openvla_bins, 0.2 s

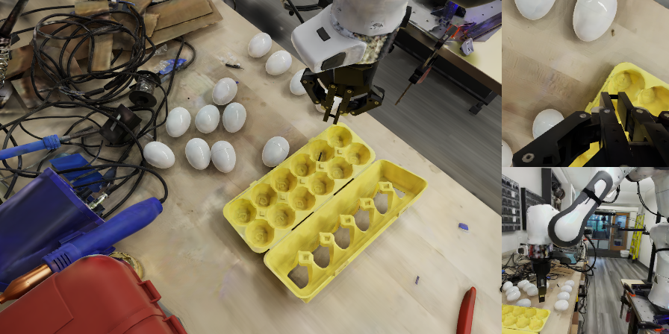R 144 -92 627, 1 45 89, 93 32 -17, 12. Camera 603, 0 -46 -89

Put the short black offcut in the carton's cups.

141 137 133 128 120 114 0
